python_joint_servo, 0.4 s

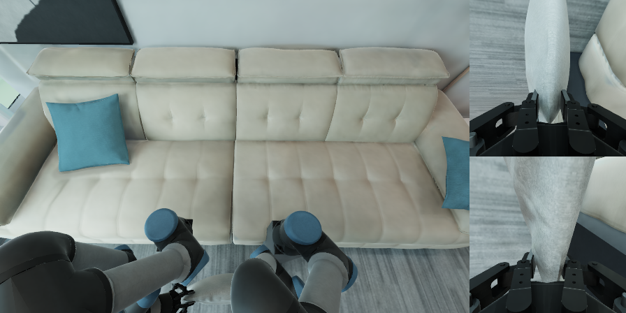R joints -51 -50 156 -177 -96 34, -196 -181 402, 29 -18 -94, 95 14 27, 27. L joints -46 -65 156 -143 -69 31, -232 171 468, 15 -66 -73, 99 14 8, 25. Camera -158 -14 1501, 51 1 -86, 2 -100 0
right.servo_j([-0.883, -0.877, 2.727, -3.088, -1.677, 0.598])
right.gripper.move(0.027)
left.servo_j([-0.798, -1.135, 2.729, -2.492, -1.211, 0.534])
left.gripper.move(0.025)

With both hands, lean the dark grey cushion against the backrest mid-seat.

right.servo_j([-0.542, -1.045, 2.665, -2.852, -1.703, 1.071])
right.gripper.move(0.000)
left.servo_j([-0.480, -1.636, 2.719, -2.198, -1.145, 1.013])
left.gripper.move(0.000)
